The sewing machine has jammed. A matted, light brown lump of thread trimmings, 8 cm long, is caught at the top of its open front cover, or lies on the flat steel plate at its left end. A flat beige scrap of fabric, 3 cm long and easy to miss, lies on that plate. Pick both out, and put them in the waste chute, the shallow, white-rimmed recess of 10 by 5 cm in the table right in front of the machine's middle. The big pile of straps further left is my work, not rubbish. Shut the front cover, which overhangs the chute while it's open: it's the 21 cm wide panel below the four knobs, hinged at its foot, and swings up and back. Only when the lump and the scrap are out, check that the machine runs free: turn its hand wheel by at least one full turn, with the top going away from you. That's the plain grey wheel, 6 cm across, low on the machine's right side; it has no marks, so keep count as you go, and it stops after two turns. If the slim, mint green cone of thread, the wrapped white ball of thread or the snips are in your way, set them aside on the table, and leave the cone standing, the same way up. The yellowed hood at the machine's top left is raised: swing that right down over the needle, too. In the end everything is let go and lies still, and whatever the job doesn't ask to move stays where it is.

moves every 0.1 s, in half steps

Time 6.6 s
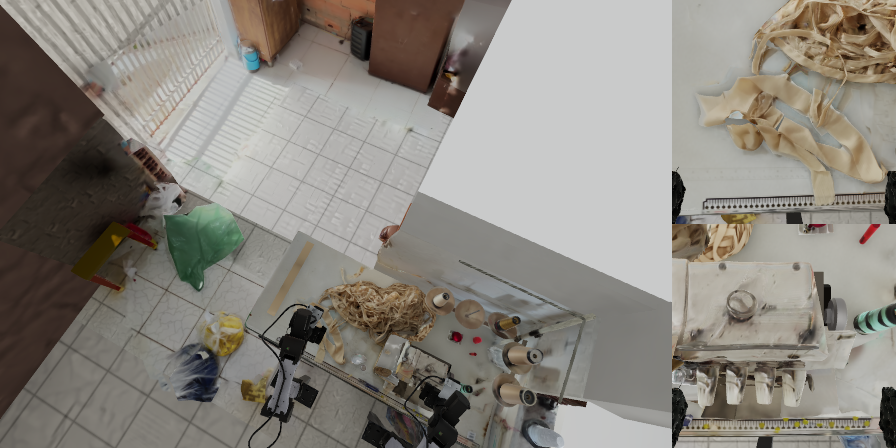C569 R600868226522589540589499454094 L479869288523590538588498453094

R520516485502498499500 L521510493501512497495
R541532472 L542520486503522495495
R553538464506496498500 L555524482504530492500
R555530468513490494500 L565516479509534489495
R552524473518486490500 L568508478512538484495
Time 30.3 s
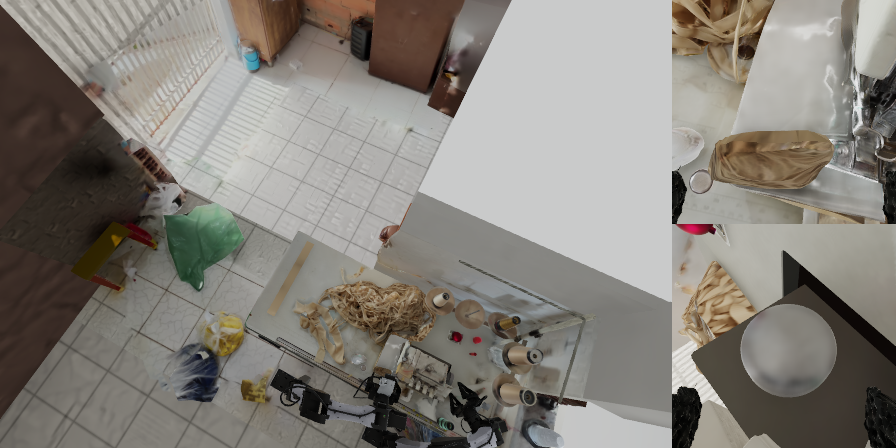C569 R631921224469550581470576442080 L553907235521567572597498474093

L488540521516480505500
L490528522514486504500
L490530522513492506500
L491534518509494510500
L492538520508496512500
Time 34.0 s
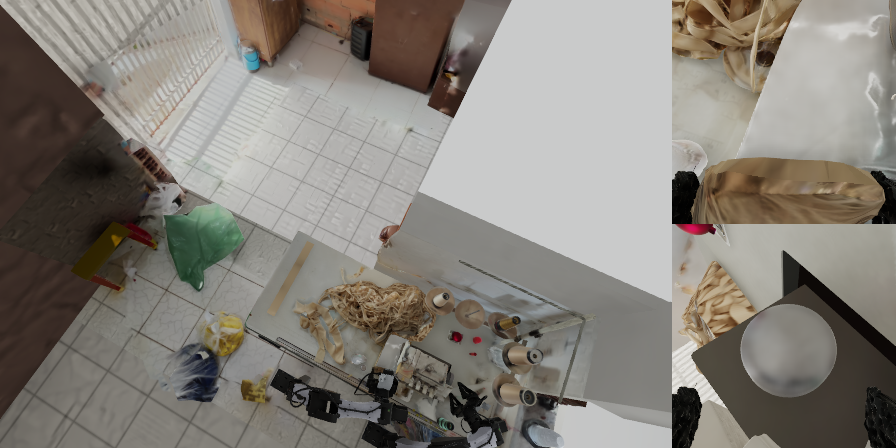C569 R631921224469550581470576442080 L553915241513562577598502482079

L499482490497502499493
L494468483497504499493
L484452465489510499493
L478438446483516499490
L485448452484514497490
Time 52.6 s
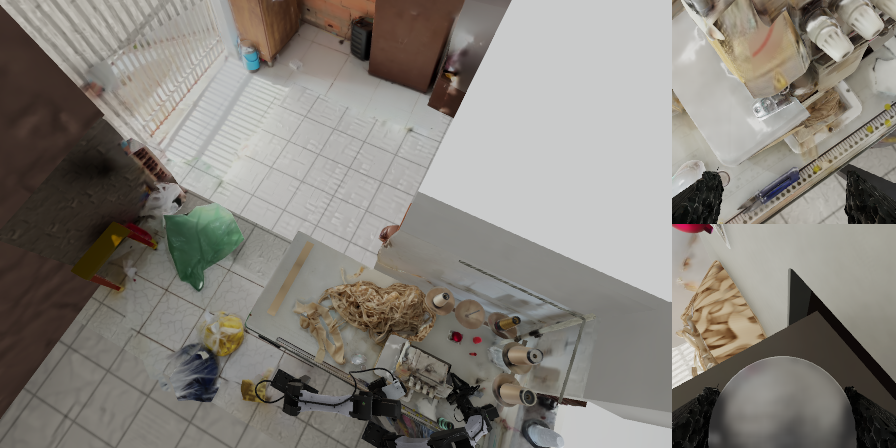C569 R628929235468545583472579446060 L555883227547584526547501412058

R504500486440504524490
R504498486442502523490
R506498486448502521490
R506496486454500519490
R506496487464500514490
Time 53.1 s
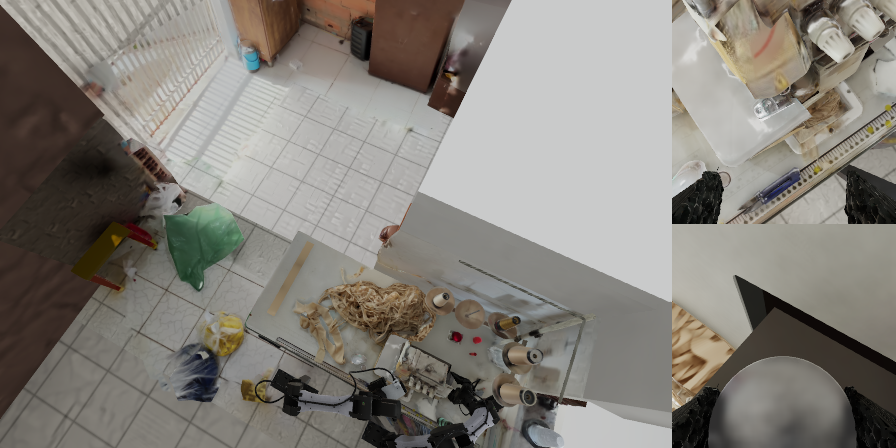C569 R628930234459565565460551424060 L555883227547584526547502412058

R507494489470500512490
R508494491482500504521
R510492492492500501521
R511490496512500492520
R508492498525500488507
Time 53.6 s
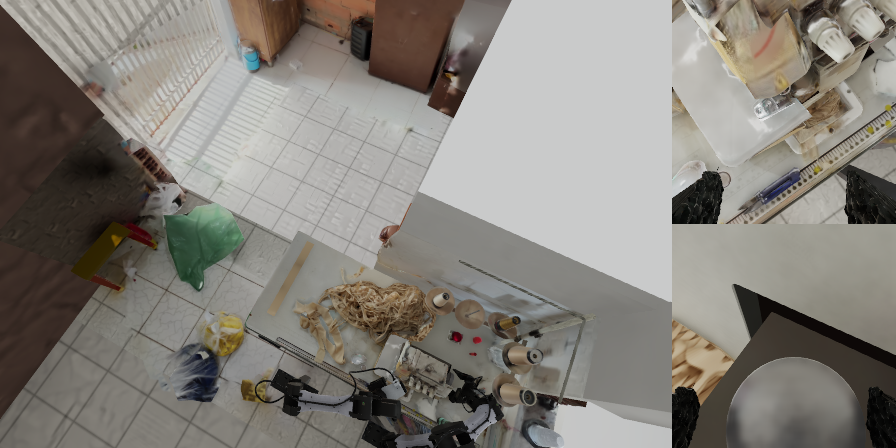C569 R629930234458568560461546420084 L555883227547584526547502412058

R506490500540500481500
R508482499551502475500
R515470501557502469500
R519462506562502463500
R519462506563502461500
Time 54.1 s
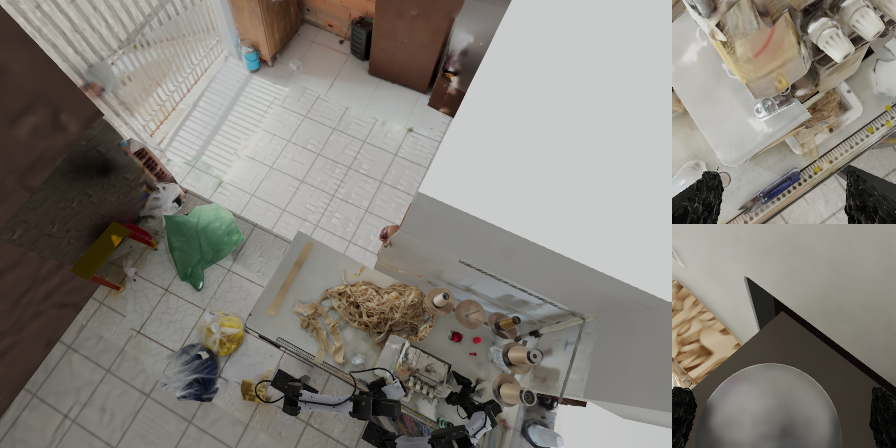C569 R628931233464555576466568435085 L555883227547584526547502412058

R516464505564502463500
R516466503562502463494
R516470503557502463494
R511474501548502468491
R510476499541502470494
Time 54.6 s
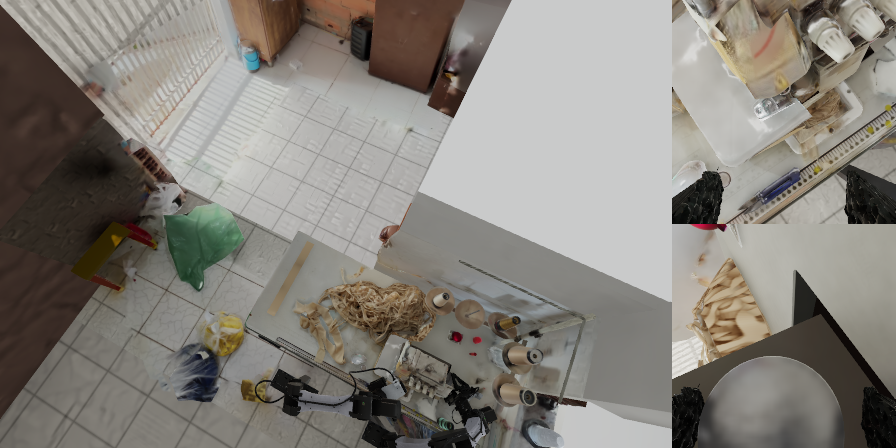C569 R628930234472535589477588458076 L555883227547584526547502412058

R506484498529502478478
R505488496518502484480
R504492494497502497484
R501498491475502506490
R501500491461502515490
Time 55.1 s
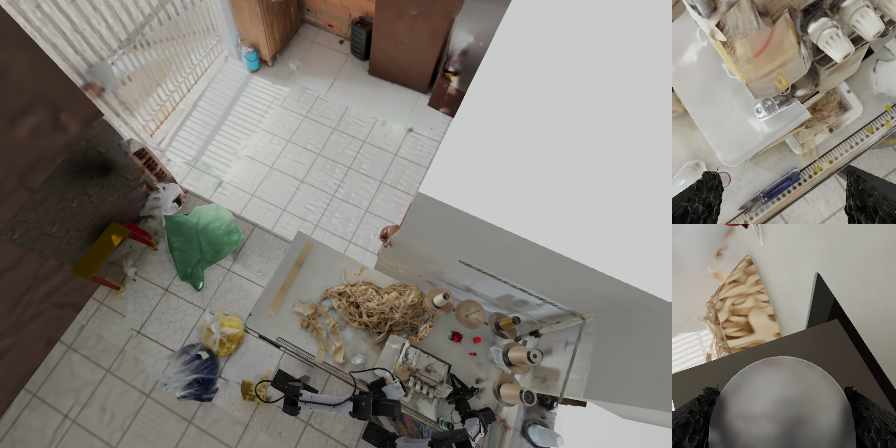C569 R628929235472532591479590462060 L555883227547584526547502412058

R503500489448502521490
R505500488444502522490
R504500486442502523490
R504500486442502523490
R505498488444502522490
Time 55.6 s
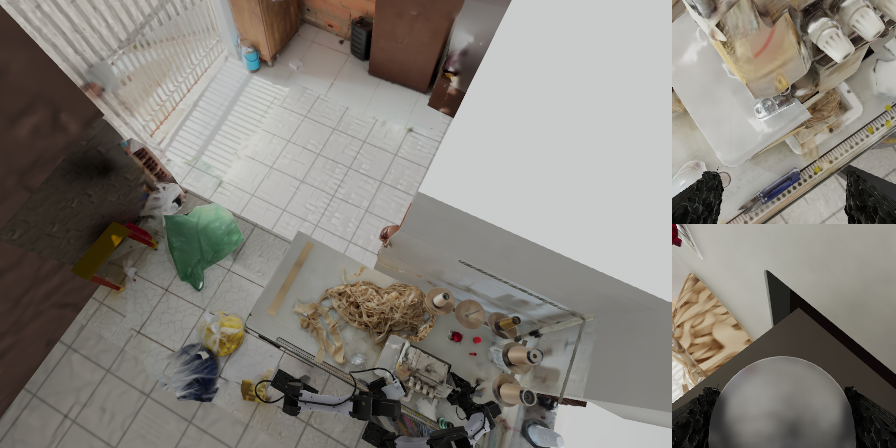C569 R628930234465555576465568435060 L555883227547584526547502412058

R505498488450500520490
R505498488455500517490
R505496488464500514490
R505496490470498510490
R505494490480498504521
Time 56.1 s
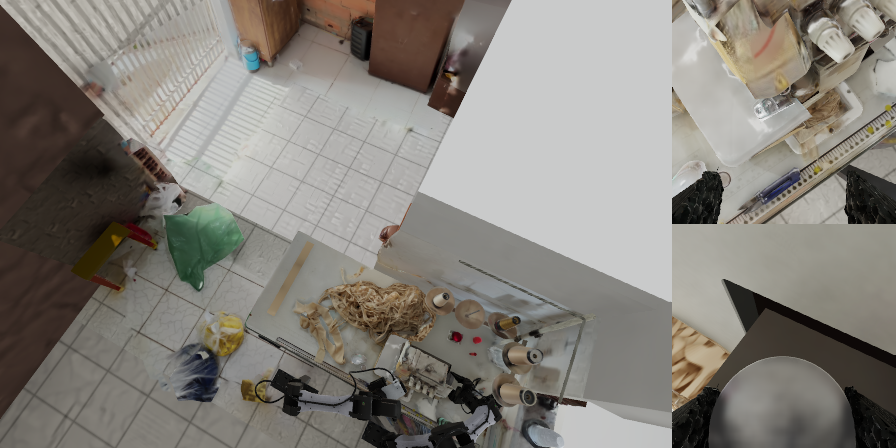C569 R628930234458567561459545421063 L555883227547584526547502412058

R508494491489498499521
R503496491496500499515
R494502489
R494502489
R494502489
R493500492
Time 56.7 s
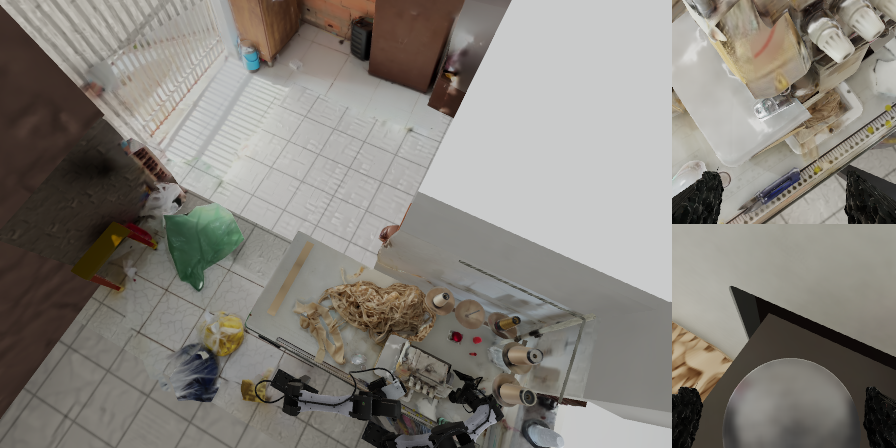C569 R629930233459569559460545420080 L555883227547584526547502412058

R494500494
R494500496
R495500497
hold
hold
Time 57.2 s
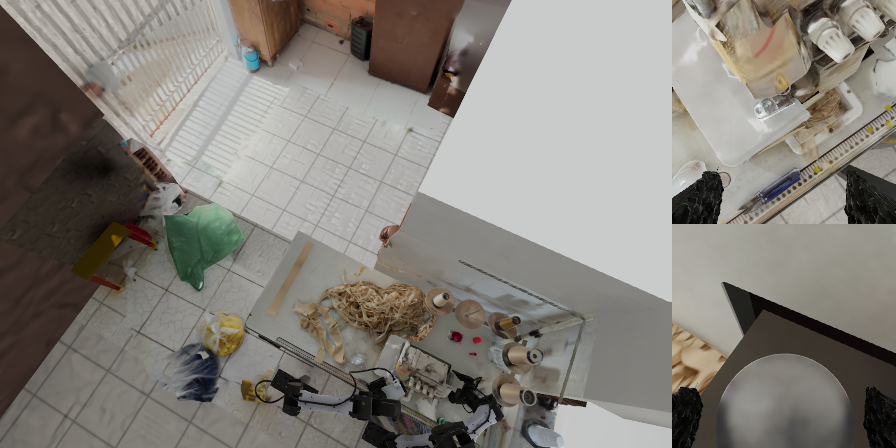C569 R628930233458569558460543419080 L555883227547584526547502412058

R505496503515500493506
R511490509530500484506
R514488510545500477500
R523478513555502469500
R529466518563502461500
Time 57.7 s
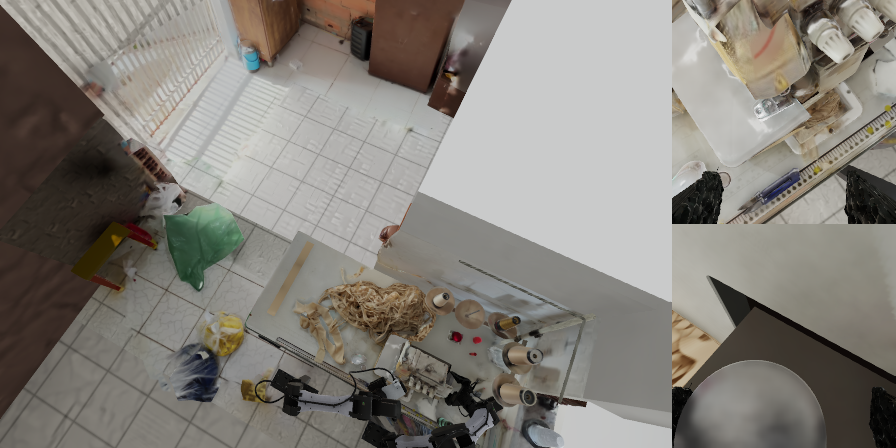C569 R626932232459561567461555426085 L555883227547584526547501412058

R530462520566502456500
R529462518567502455500
R528462516567502455500
R528464514564502456494
R528468514559502456494
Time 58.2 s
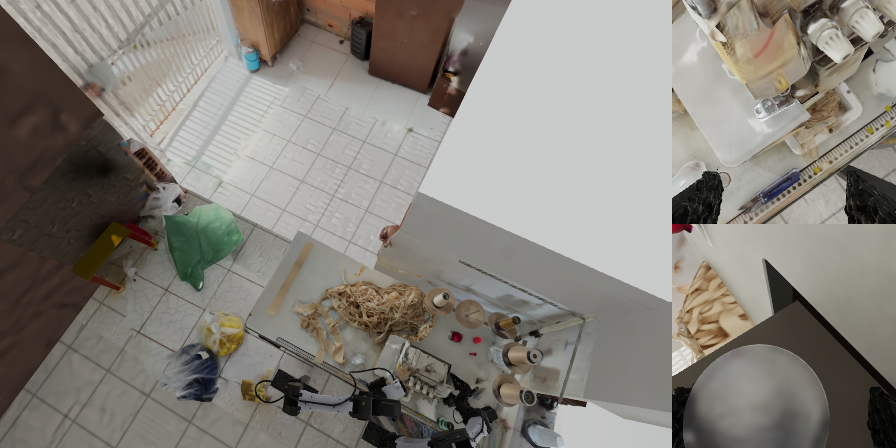C569 R626931232468542585469580449081 L555883227547584526547501412058

R525472513552500458491
R520476508545500464494
R517482507533500471478
R512488505523502480480
R509496503500502494484
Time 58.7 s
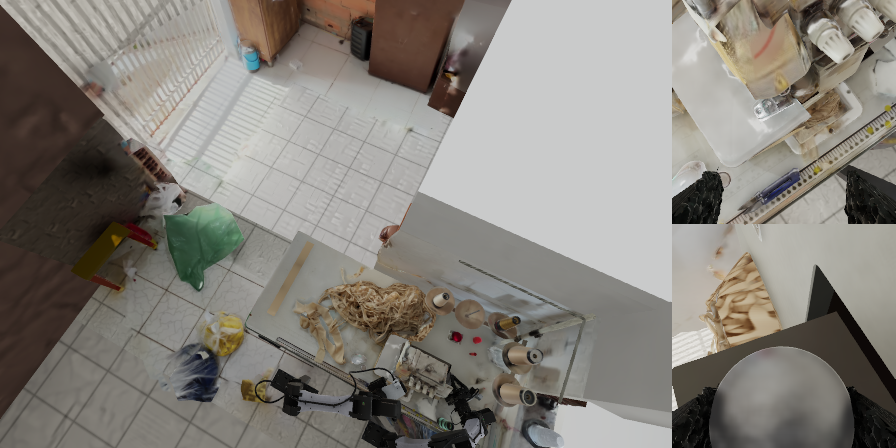C569 R628928234473530591479591464060 L555883227547584526547501412058

R506502498480500502489
R508502498463500510490
R508502498451500516490
R509504495445502520490
R508504493444502520490
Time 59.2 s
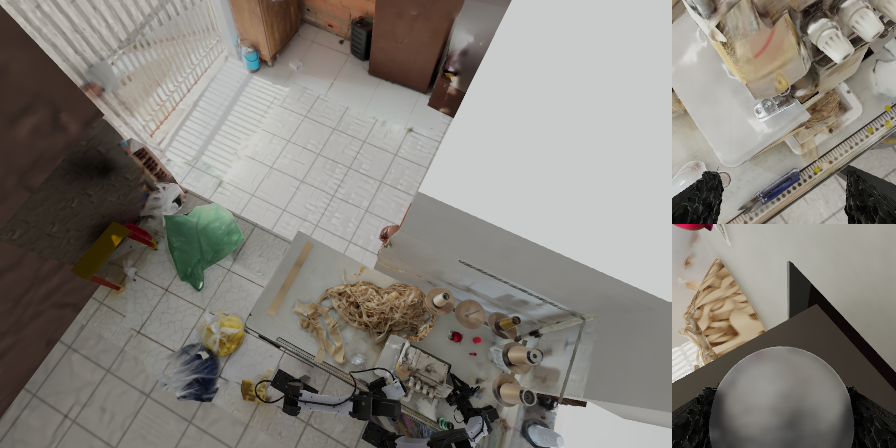C569 R628929234468545584470579446060 L555883227547584526547501412058

R508504493442502521490
R508504493441500519490
R508504493447500517490
R508504493452498515490
R508504493461498510490
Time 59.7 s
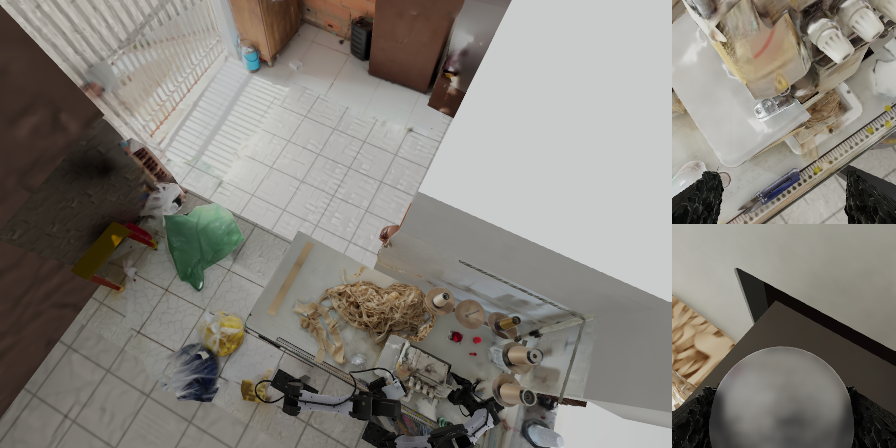C569 R627929233459563566459552425060 L555883227547584526547501412058

R510504492469498508490
R511502496482498502521
R514500498491498497521
R516498503511498488520
R515496508528500483507
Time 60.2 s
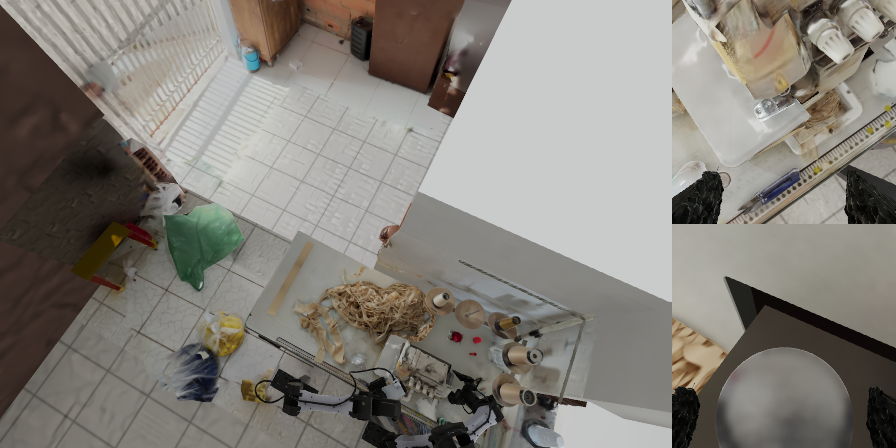C569 R628929233457568560460545420084 L555883227547584526547501412058

R514494510541500478500
R519486513553502470500
R528472516561502461500
R531462519566502456500
R531460517566502456500
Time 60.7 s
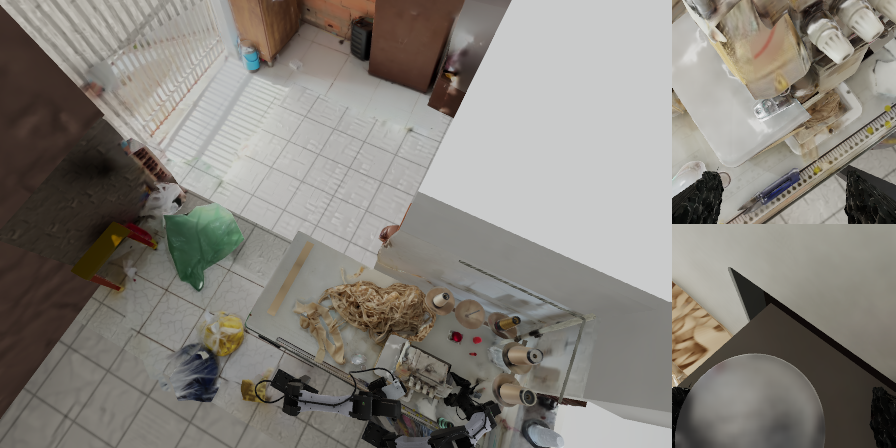C569 R626932232463555575464566434086 L555883227547584526547501412058

R528462516567502455500
R528464516564502456493
R526468515561500455493
R523472513552500458491
R520476508545500464495
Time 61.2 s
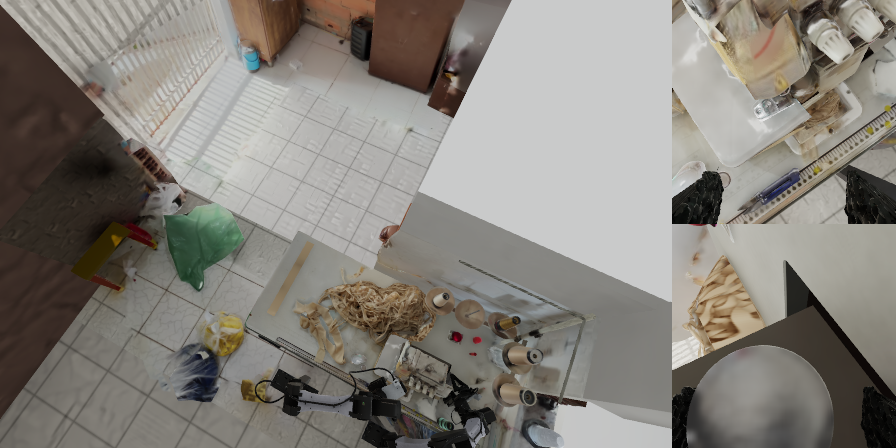C569 R627930233471536588475586456076 L555883227547584526547501412058

R517482507533502472478
R514486504523502480480
R511494501500502494483
R506502498478500503489
R508502498463500510490
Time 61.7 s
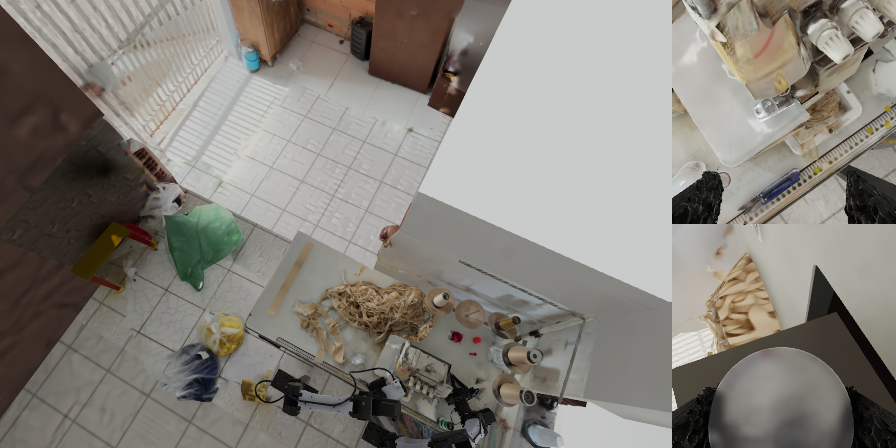C569 R628928234472532591478590462060 L555883227547584526547501412058

R508502498451500516490
R508504493445502520490
R508504493444502520490
R508504493444502520490
R508504493441500519490
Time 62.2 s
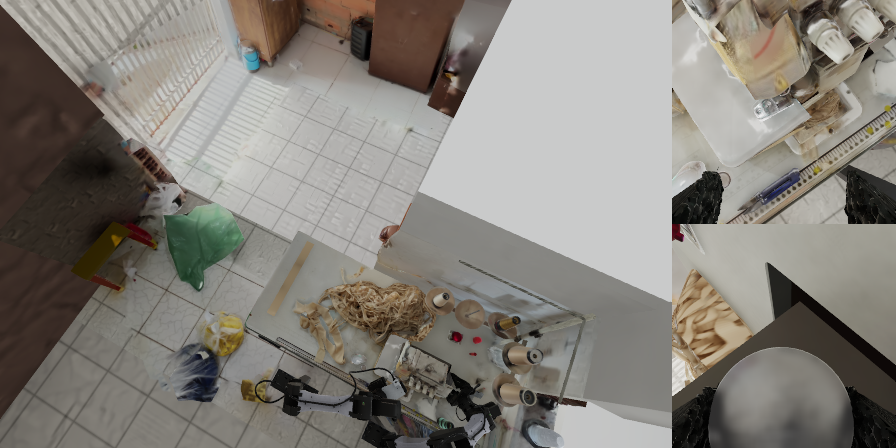C569 R627929234465554577465568436060 L555883227547584526547501412058

R508504493447500517490
R510504492452498515490
R510502492461498510490
R510502492469498508490
R511502496482498502521
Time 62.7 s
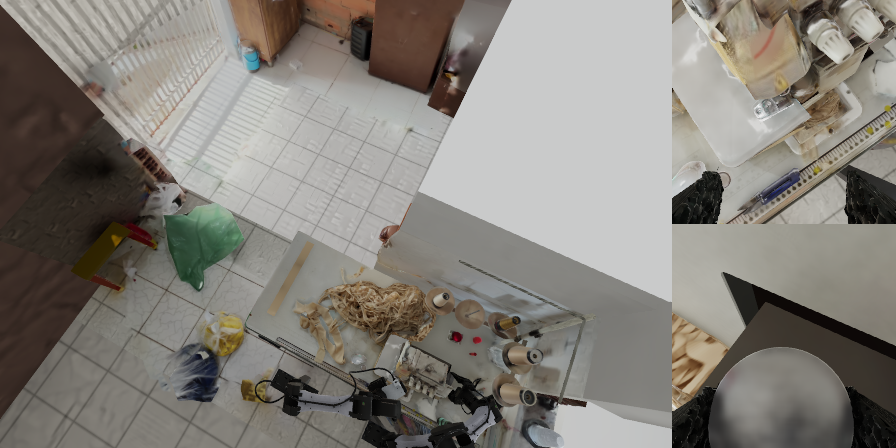C569 R627929233457567561458545421063 L555883227547584526547501412058

R512500498491498497521
R516498503511498488520
R515496508528498483507
R514492510543500476500
R519486513553502470500
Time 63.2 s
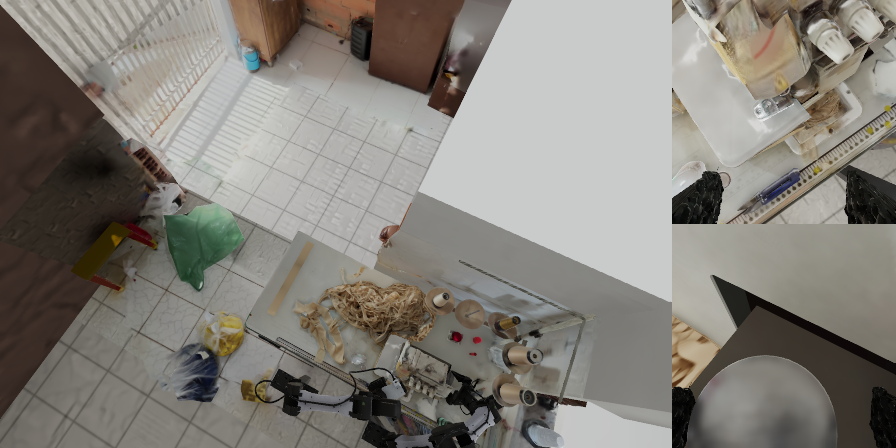C569 R626932232457564564460550423086 L555883227547584526547501412058

R523478513554502466500
R526472515553502462500
R521476512550502465500
R518478511543502469500
R520478510530500476500
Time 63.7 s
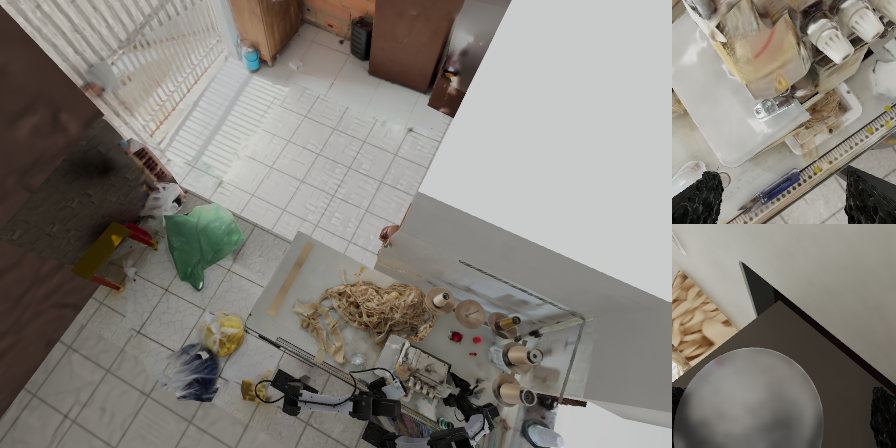C569 R626931232465552578465570438086 L555883227547584526547501412058

R520480510520500479500
R520482510515500481500
R518484509513500483500
R518484509512500486500
R515484508510502486500
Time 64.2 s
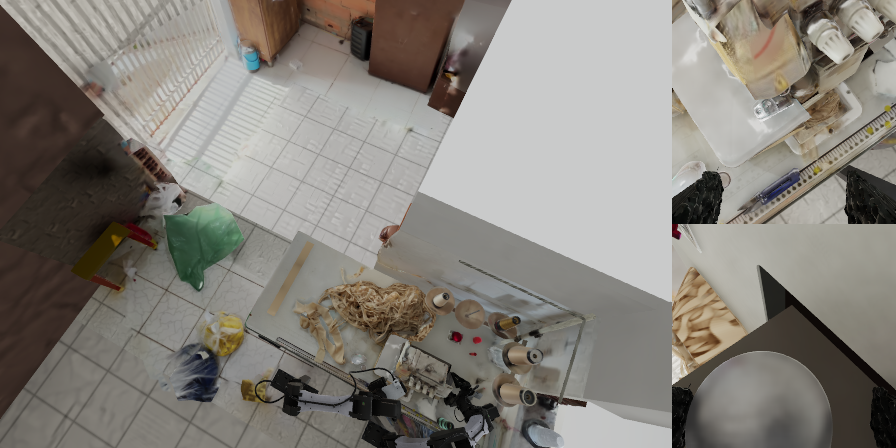C569 R627931233467550580470575441086 L555883227547584526547501412058

R512486505508502491500
R508488504506502494500
R505494503
hold
hold
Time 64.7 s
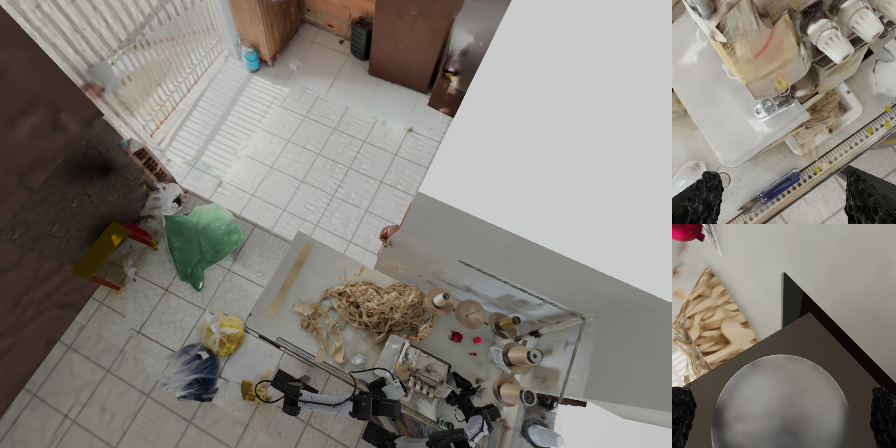C569 R629929234470548582473578444086 L555883227547584526547501412058

hold
hold
R504492501513500496500
R510482505528500489500
R509484503538500481493
R506490504541498478493
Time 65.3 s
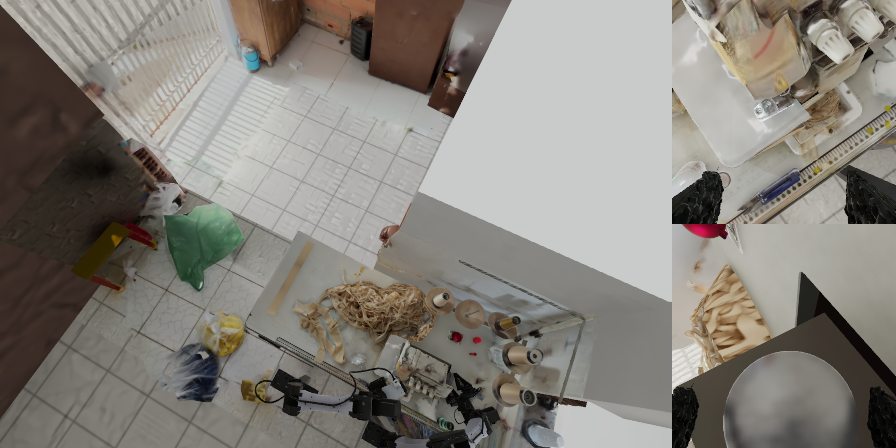C569 R629928233472540588474585454081 L555883227547584526547501412058

R501496504537498478491
R502500506532498477494
R499506504522498484478
R499510504513498487481
R503510503491498499484
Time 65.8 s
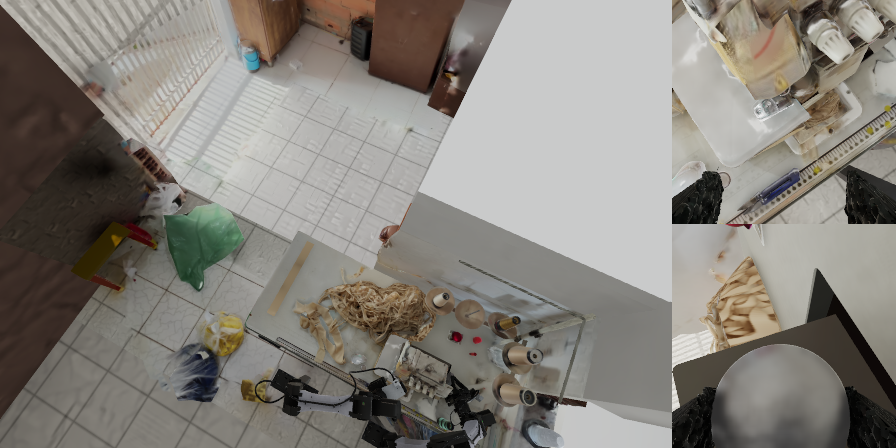C569 R628928233475531592481591464060 L555883227547584526547501412058

R504504505478498509489
R503506503464498518490
R505506503450498522490
R504508501443498527490
R504508499442500527490
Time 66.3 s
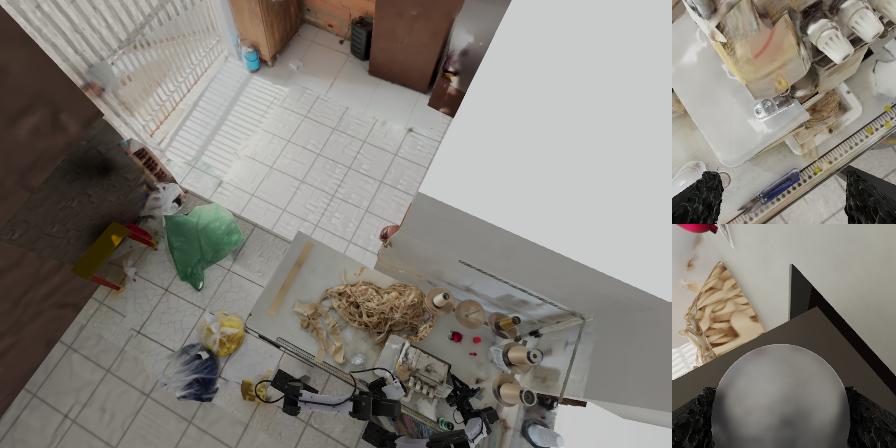C569 R628928233470545584472580447060 L555883227547584526547501412058

R506508498442500527490
R506508498442500527490
R506508498445498526490
R504508499450498522490
R504508499460498519490
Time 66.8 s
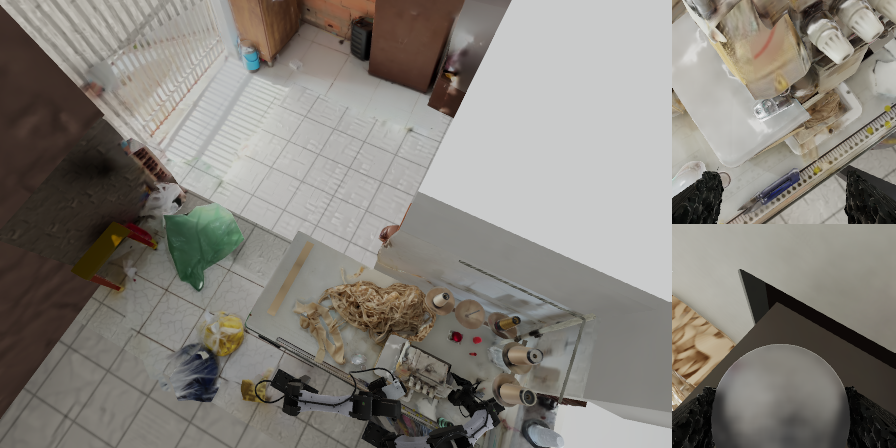C569 R628929233461564566461553425060 L555883227547584526547501412058

R504508499469498514490
R506506500478498509521
R507506502487498504521
R510504505505496496520
R503510503518496492507
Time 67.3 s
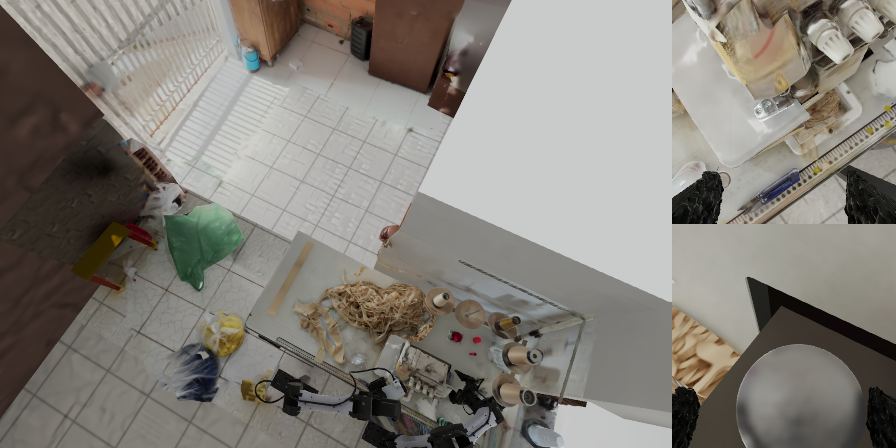C569 R630927234461567563461550423084 L555883227547584526547501412058

R499508504533496485500
R501506504542496480500
R508492506550498471500
R516484510554496466500
R514482510555496463500
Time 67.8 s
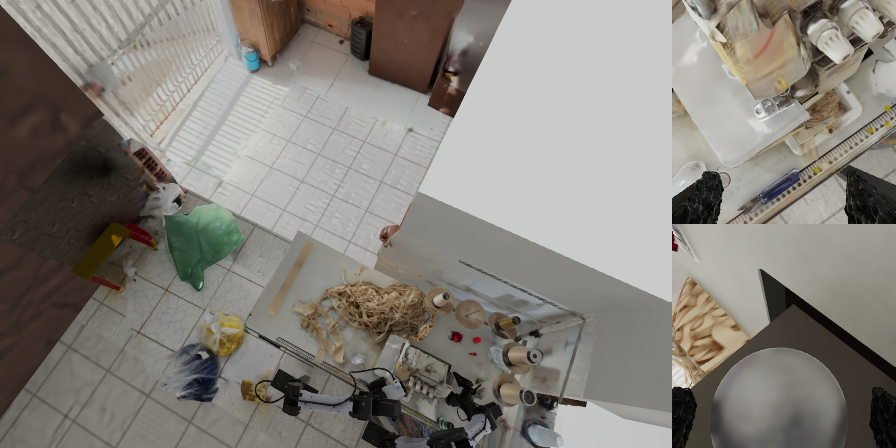C569 R629929233467552578465570438085 L555883227547584526547501412058

R512484511555496463500
R509486510552496464494
R509486510550496465494
R509488510542496467491
R504494507535498472494
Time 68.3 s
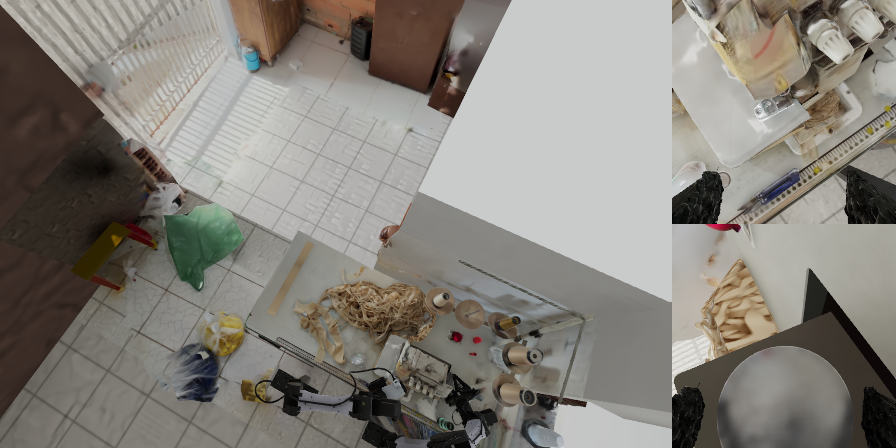C569 R629928233473533590477589460076 L555883227547584526547501412059

R502502506523498480478
R501506504513498487480
R505504503493498498483
R503504503477498507489
R505506503463498514490
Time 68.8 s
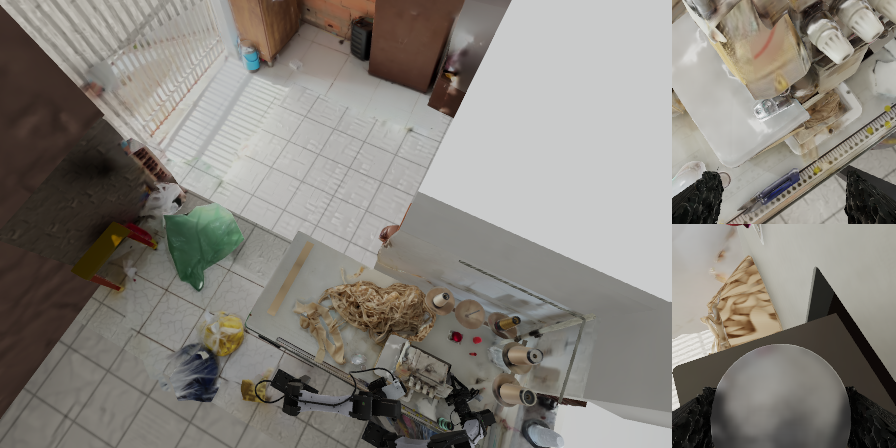C569 R628928233474532591478590463060 L555883227547584526547501412059

R504506501448498521490
R506506498442498523490
R506508498440498524490
R505508496440498524490
R505508496440498524490
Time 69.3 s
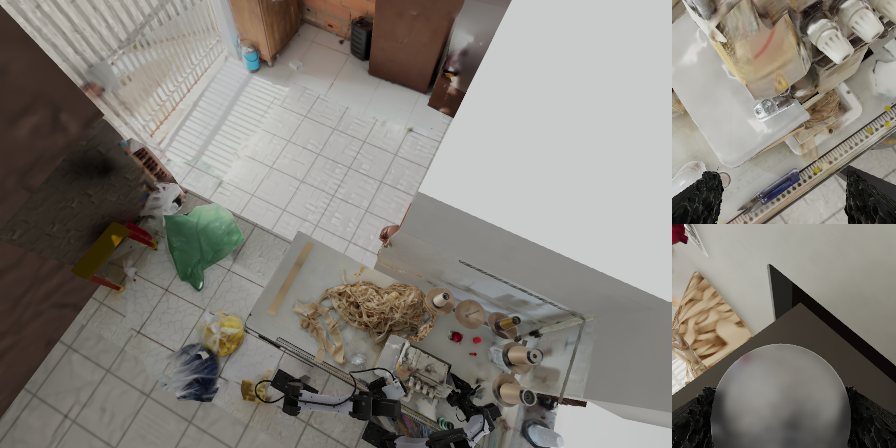C569 R628929233467554577465569437060 L555883227547584526547501412059

R505508496446498522490
R505508496452496520490
R505506496459496517490
R505506496466496513490
R506506500479496507521
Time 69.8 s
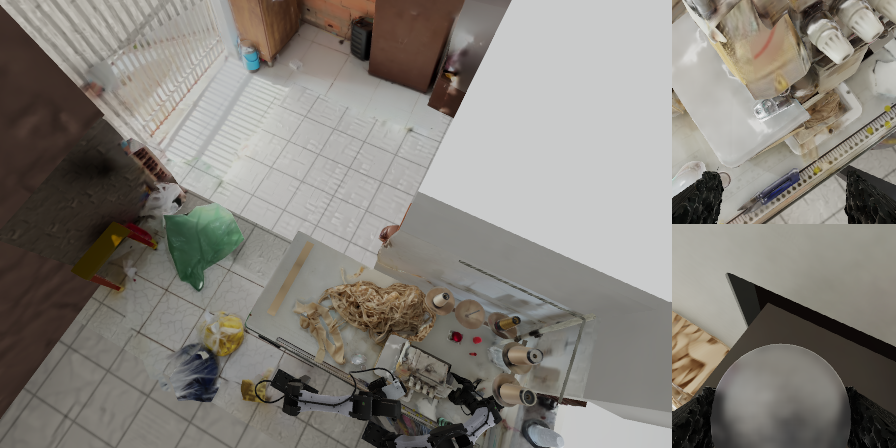C569 R628929233459567562458547422063 L555883227547584526547501412059

R507504502488494502521
R510504505506494494520
R503508503518496492507
R501508504533496485500
R503504503541496478500
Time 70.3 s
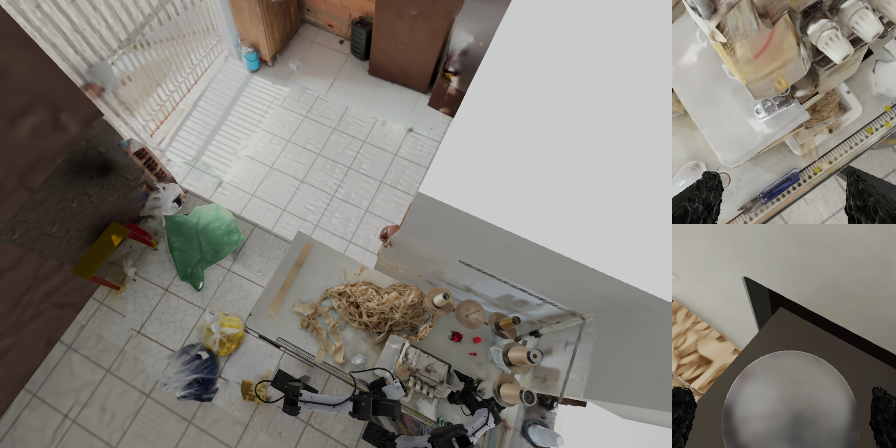C569 R629929233462563568460555427085 L555883227547584526547501412059

R508492506550496471500
R514482510553496464500
R512482511555496463500
R512484511555496463500
R511486509553496464494
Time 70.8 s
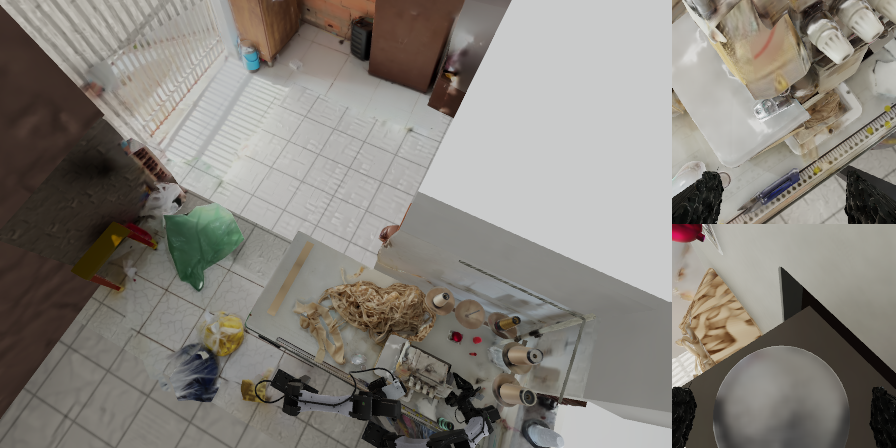C569 R628928233470544584469579447084 L555883227547584526547501412059

R509488510550496465494
R507492508543496469491
R504496507536496474494
R504502505523498480477
R499510504513498487480
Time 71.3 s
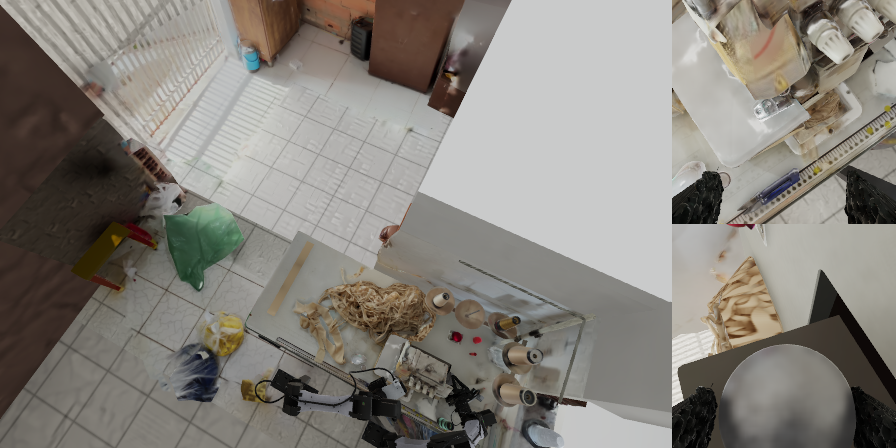C569 R628928233475530592481592464063 L555883227547584526547501412059

R501510504492498501484
R502504506476498512490
R501506504462498519490
R503506501449498525490
R503508501443500527490
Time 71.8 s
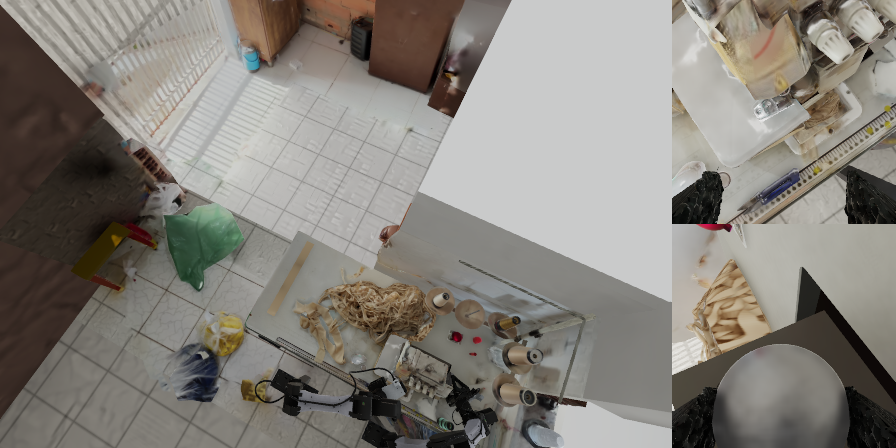C569 R628928233472541587475585453060 L555883227547584526547501412059

R502508499440500530490
R504508499440500528490
R504508499440500528490
R504508499445500526490
R504508499451498524490
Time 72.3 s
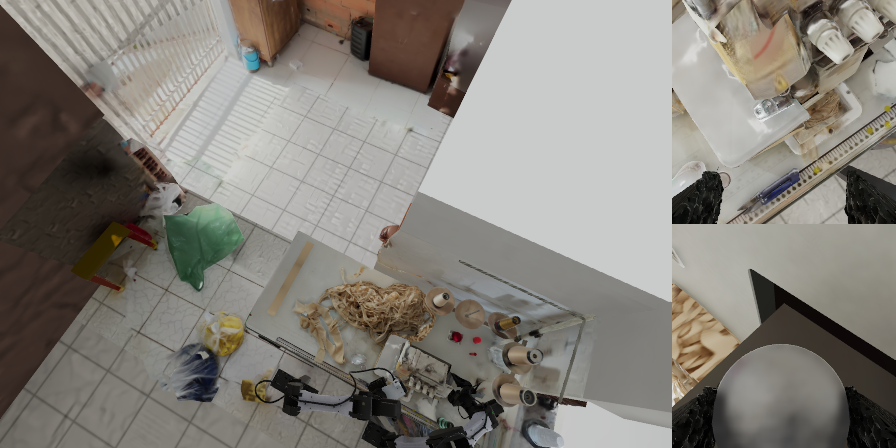C569 R628929233463562569463559428060 L555883227547584526547501412059

R504508499460498519490
R504508499468498517490
R504506501480498511521
R505506503487498506521
R501508504508498498520
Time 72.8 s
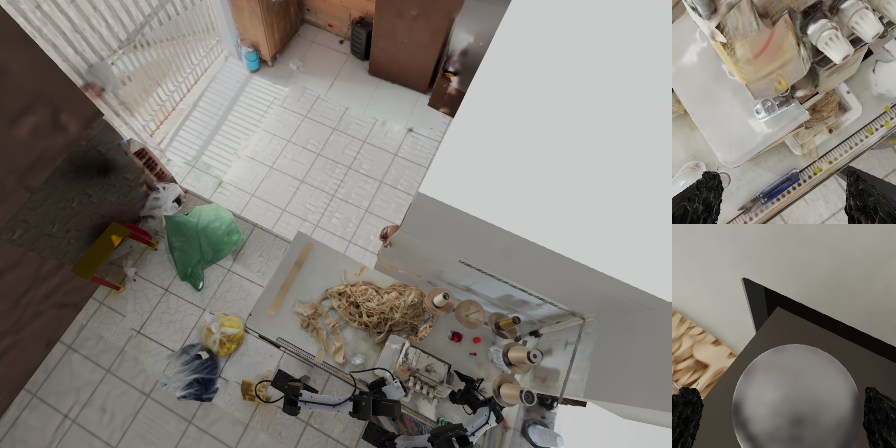C569 R630927233461568562461548422081 L555883227547584526547501412059

R491516499521498493507
R489516497519498494500
R500506500514496491500
R511492507509496489500
R508492506505496490500
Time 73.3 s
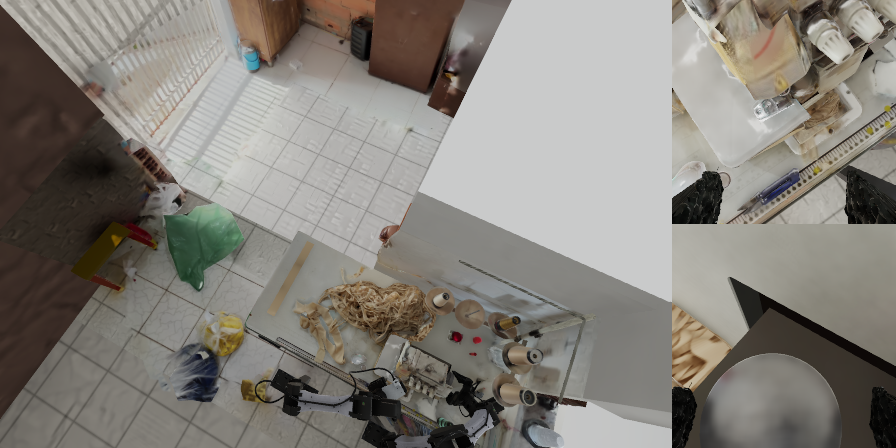C569 R628930233461563567460554426085 L555883227547584526547501412059

R504494505502496493500
R503496503503496495500
hold
hold
hold
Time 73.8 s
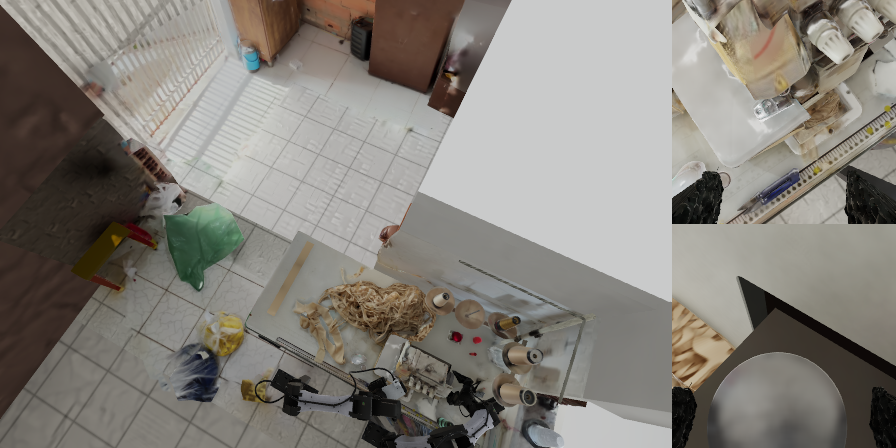C569 R628930233462563567463556426085 L555883227547584526547501412059

R508492506514500491500
R514484512529500484500
R513484508541500478500
R507490502547500476500
R504494499551500475500
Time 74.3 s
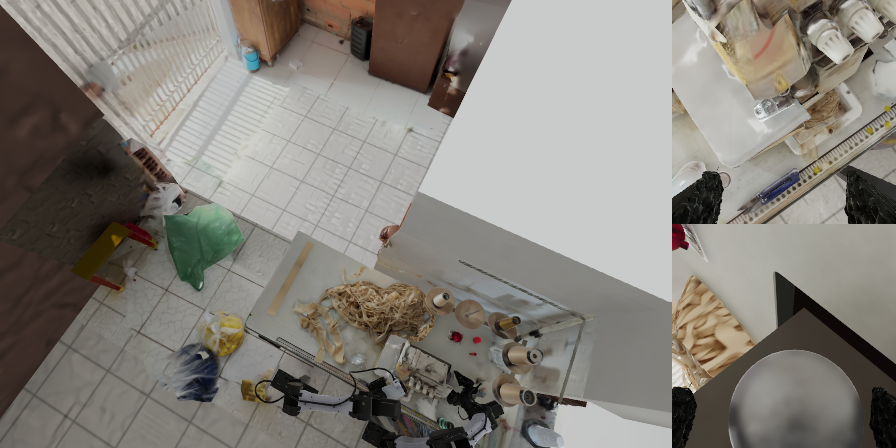C569 R629928234467553578468572438085 L555883227547584526547501412059

R505494503554500472500
R506492504551500471494
R506490504550500471494
R505490503542500474491
R503494501537500478494
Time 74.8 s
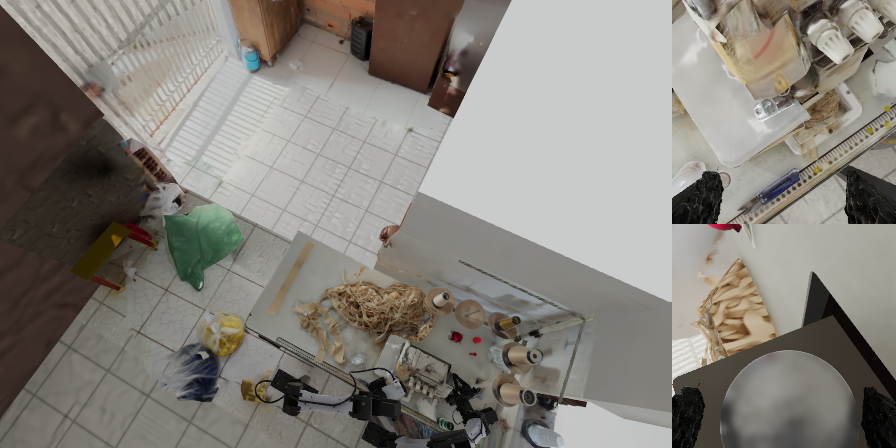C569 R629928234473534590479589460076 L555883227547584526547501412059

R500502500525500486478
R497508499514500491480
R497508499493502504483
R500502500480502515489
R499504498465502522490
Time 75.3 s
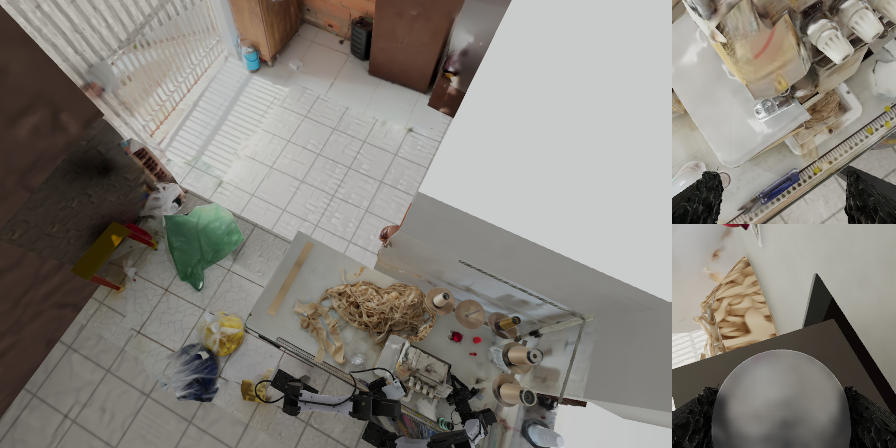C569 R629929234473534590482590461060 L555883227547584526547501412059

R501504497452502528490
R501504496445504531490
R501504496443504531490
R501504496443504531490
R500504494445504531490
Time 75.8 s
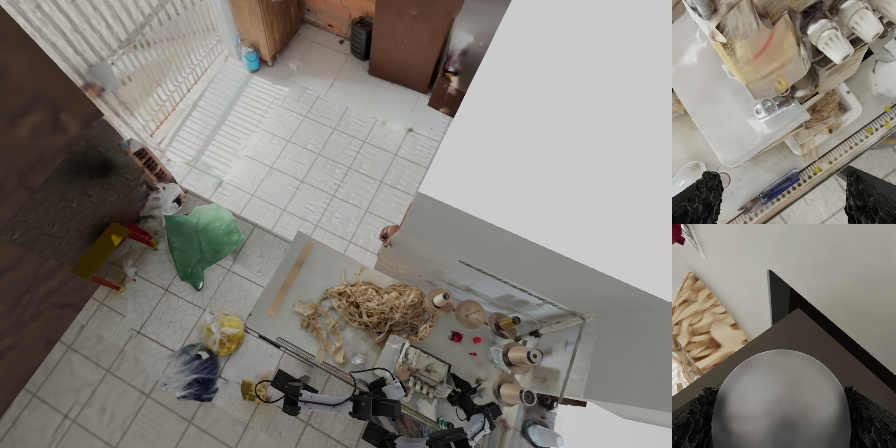C569 R628929233466556575469569435060 L555883227547584526547501412059

R500504494450504529490
R503504495454504527490
R501502496461504523490
R503502495468504519490
R503502497479502513521
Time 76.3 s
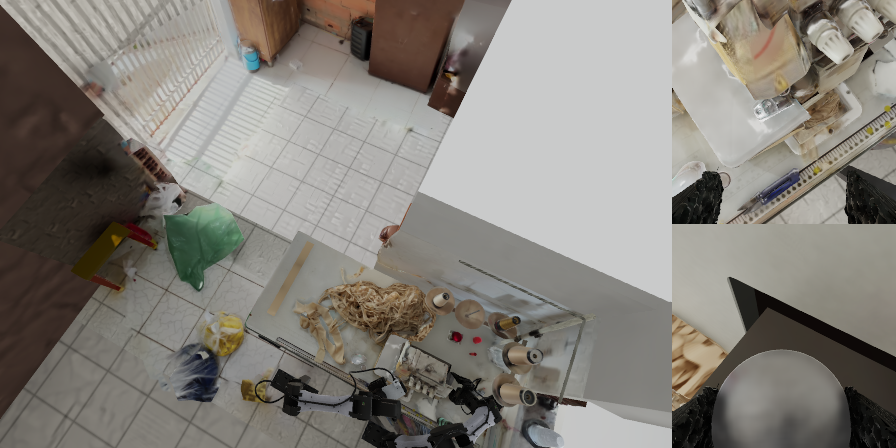C569 R628929233460568561462548421063 L555883227547584526547501412059

R504500501489502510521
R506500504507502502520
R498510501520502498507
R499508503535502491500
R502504499543502484500
